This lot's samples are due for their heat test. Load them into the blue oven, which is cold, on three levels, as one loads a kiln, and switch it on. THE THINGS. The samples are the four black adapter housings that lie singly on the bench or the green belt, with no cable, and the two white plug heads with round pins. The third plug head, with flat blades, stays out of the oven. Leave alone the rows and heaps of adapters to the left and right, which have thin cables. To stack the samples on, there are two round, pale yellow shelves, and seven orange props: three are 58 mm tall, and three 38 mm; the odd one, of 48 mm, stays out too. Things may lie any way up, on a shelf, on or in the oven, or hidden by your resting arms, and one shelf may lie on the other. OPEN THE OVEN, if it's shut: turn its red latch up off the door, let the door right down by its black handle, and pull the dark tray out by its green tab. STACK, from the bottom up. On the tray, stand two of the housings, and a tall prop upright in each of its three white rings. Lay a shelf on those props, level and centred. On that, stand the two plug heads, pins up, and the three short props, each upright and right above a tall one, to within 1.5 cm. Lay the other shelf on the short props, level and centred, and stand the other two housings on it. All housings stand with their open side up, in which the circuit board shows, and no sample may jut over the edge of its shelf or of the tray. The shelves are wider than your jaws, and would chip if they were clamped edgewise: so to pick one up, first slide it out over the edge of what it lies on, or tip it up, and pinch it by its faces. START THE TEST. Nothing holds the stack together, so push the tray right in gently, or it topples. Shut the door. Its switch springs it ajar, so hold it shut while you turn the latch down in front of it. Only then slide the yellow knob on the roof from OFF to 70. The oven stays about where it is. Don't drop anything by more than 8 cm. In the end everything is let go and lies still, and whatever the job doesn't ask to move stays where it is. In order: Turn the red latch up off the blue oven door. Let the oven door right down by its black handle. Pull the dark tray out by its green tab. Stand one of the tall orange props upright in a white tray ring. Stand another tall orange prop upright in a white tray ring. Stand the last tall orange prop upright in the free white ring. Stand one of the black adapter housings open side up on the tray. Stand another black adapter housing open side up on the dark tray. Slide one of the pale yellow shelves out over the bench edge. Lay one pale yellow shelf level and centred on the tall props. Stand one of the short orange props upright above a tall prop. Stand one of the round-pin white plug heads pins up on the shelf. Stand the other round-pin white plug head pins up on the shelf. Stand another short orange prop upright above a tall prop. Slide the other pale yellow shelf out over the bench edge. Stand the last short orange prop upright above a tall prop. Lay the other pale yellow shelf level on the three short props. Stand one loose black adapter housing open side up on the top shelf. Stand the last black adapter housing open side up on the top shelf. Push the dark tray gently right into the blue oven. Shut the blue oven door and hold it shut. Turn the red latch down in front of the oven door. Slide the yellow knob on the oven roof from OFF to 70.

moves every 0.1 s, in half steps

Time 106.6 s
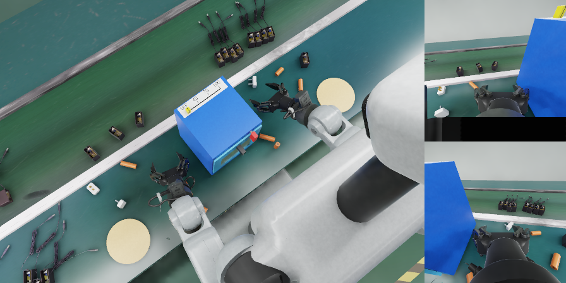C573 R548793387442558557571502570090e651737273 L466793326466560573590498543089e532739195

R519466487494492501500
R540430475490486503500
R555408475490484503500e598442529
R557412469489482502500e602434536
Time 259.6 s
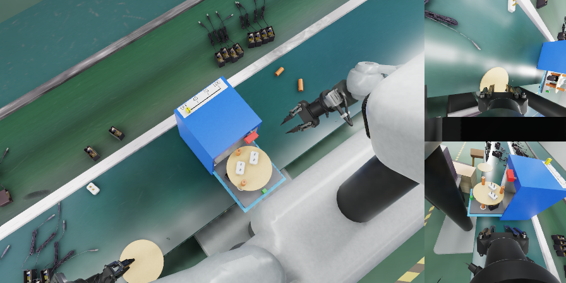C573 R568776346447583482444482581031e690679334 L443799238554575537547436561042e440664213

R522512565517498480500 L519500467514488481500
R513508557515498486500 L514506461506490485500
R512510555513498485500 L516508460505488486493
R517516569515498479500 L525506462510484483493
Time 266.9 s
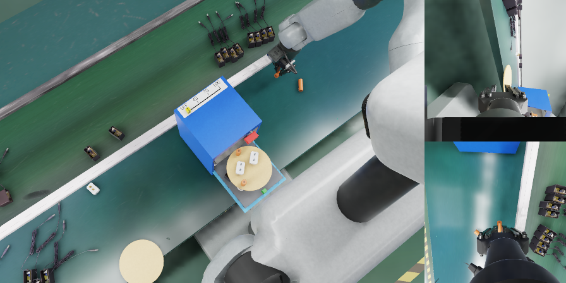C573 R572801409503600504435499576015e606642386 L449812215490538592495408538032e474704179

R492476474479518529490
R494476471479518529490
R494476471482518529490
R493476465483518530490
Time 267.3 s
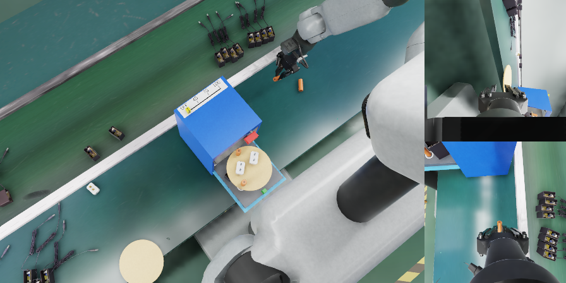C573 R570797402482598490445498583015e623642385 L449812215490538592495408538032e474704179

R494476461482518532490
R494476461484516533490
R495476459485516531490
R493474455487516532490
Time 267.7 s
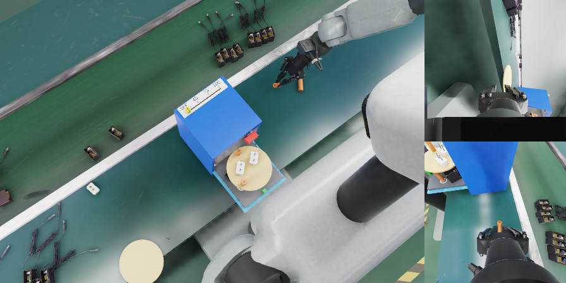C573 R567792392459589482454496589015e641645381 L449812215490538592495408538032e474704179

R491474451487514535490
R493474445487514535490e599540458
R492474443487514535490e597544454
R488470437490512535490
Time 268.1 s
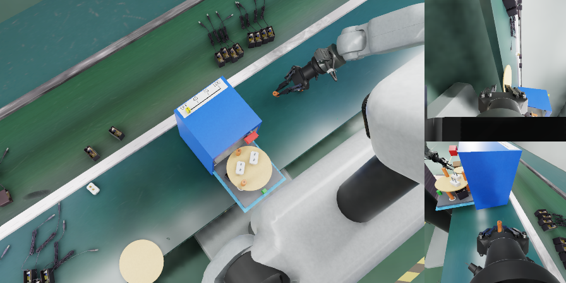C573 R565787381437575479463494593015e658652373 L449812215490538592495408538032e474704179

R491470437491512530490
R492476450494510523490
R491476451494508518490
R487470443494508518490
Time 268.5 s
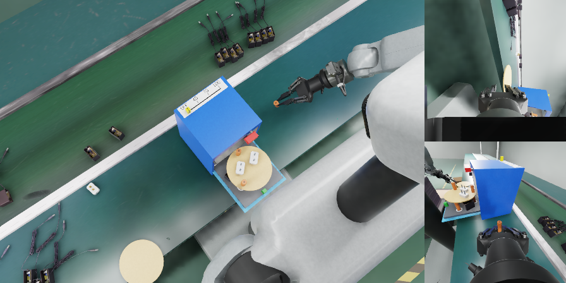C573 R564783369425563480469493595015e670658365 L449812215490538592495408538032e474704179

R484468434493508520490
R485476462497506515490
R487476463497504510490
R487472449499504509490
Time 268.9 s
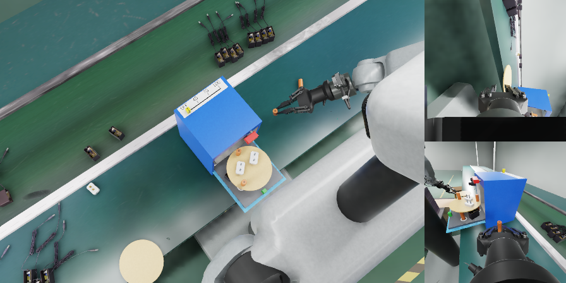C573 R561778361419555482475493596015e675660361 L449812215490538592495408538032e474704179

R491472427496502509490
R495482452496500505490e496488502
R494484457498500503490
R487476449500502507490
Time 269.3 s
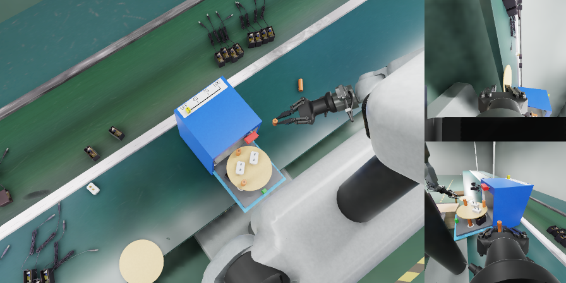C573 R559774349415551483477494597015e673656362 L449812215490538592495408538032e474704179

R488470427497502508490
R494482454
R492482453496500505490
R488478445497504508490
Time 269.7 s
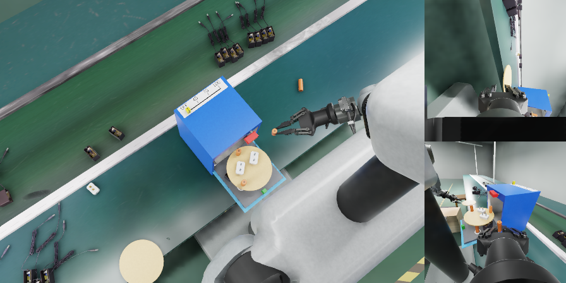C573 R557769339413547484479494598015e672656362 L449812215490538592495408538032e474704179

R487474426494506508490
R493486451495504504490
R493488451494504505490
R490486446496508509490
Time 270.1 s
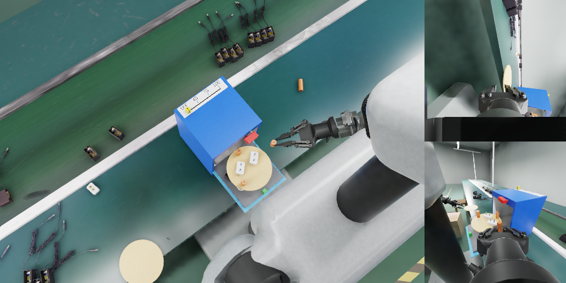C573 R555766328410542486483496598015e675660360 L449812215490538592495408538032e474704179

R488484437492508511490
R491488451491508509490
R489502467495506506490
R487512473498504503490
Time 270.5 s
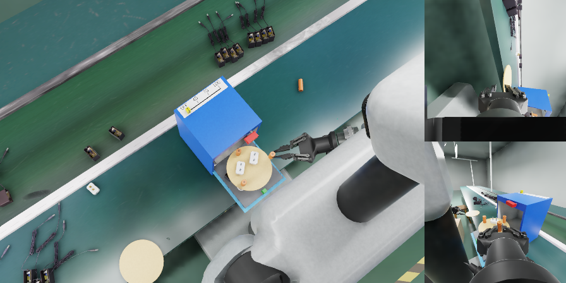C573 R553765319408537488487499599015e681668353 L449812215490538592495408538032e474704179

R486516482498504503490
R488512486
R491512491499504502490
R491510491
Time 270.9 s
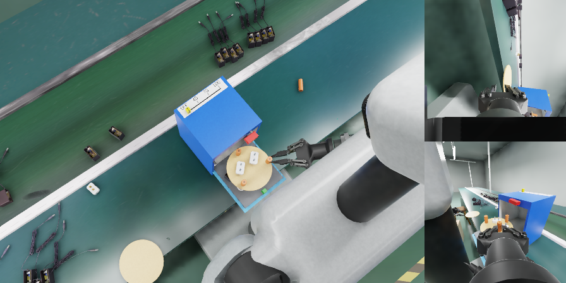C573 R551767315407535490489500599015e685676346 L449812215490538592495408538032e474704179

R491510491499502502490
R490508493
R493510493500502503490
R495506496
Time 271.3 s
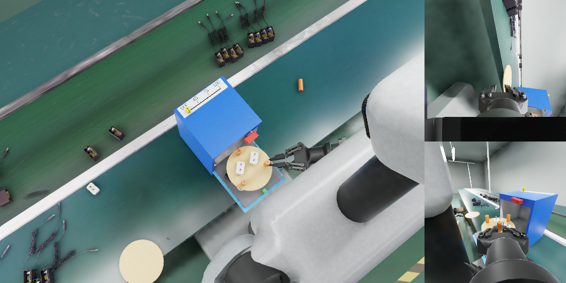C573 R550769313406534491491501600015e686680342 L449812215490538592495408538032e474704179

R497504500
hold
hold
hold
R502508501
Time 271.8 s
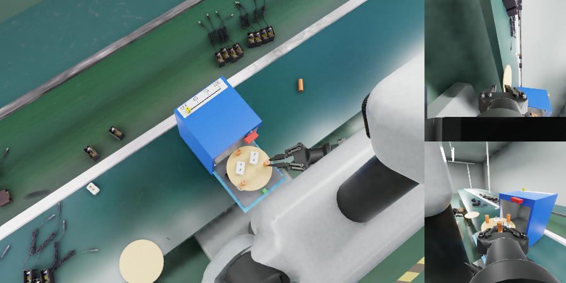C573 R550769314406534491491501600015e687681340 L449812215490538592495408538032e474704179

R502512501
R502514501
R500512500
R500510500
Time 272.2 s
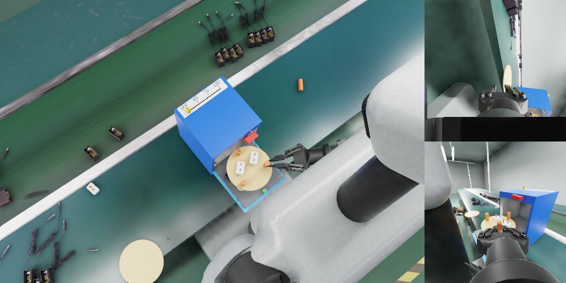C573 R550772314406534491491501600015e687683339 L449812215490538592495408538032e474704179

R499508502
R499504502500500500514
R500502500500500500512
R500500500500500500510
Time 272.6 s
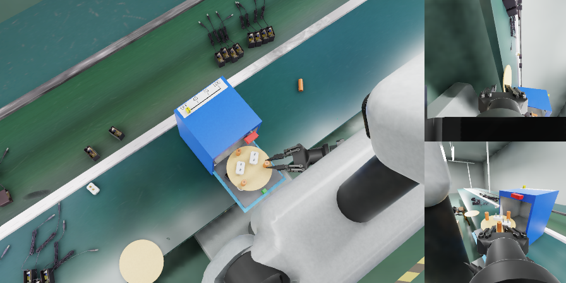C573 R550772314406534491491501600025e687684338 L449812215490538592495408538032e474703179

hold
hold
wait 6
R514498501 L498500523
R528498503 L496500546
